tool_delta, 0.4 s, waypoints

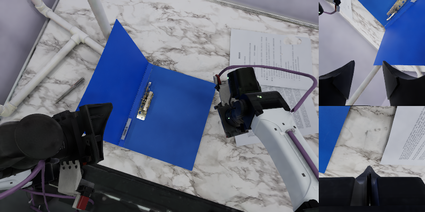R 218 691 89, 1 100 5, 96 -2 26, 0. L -124 455 96, 58 75 32, -78 62 -7, 55. Camera 748, 0 97 24, 100 0 0

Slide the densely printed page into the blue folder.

R491499509501496500500 L500500500500500500499
